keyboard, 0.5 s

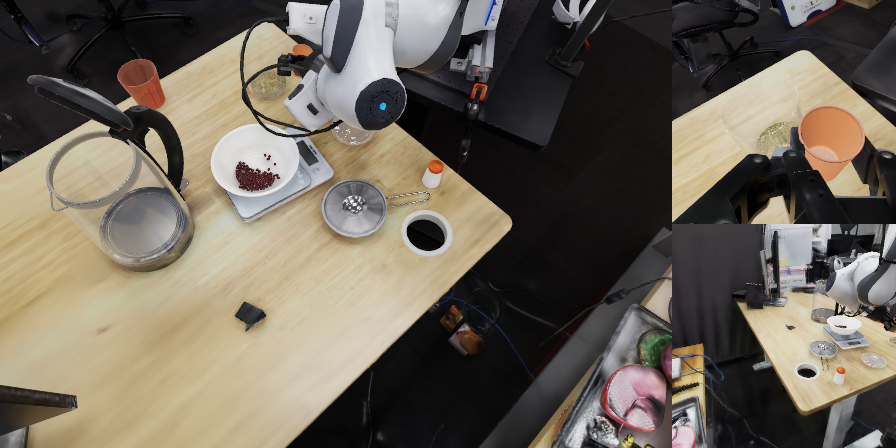R -67 590 644, -37 50 78, 92 29 25, 38. Camera 715, 0 89 45, 100 0 0

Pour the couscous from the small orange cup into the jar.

> d5 f42 s3 i1 q5 l10 x38
